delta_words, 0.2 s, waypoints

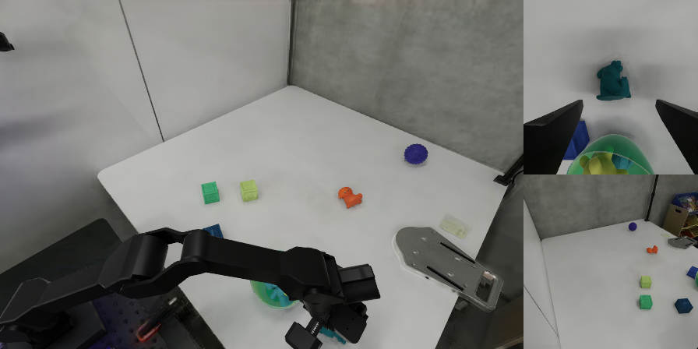R 146 633 203, 28 96 4, -63 22 -75, 85. Camera 729, 0 69 73, 100 0 0

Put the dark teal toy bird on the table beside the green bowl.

R left 1 up 11 tipaway 0 open 1
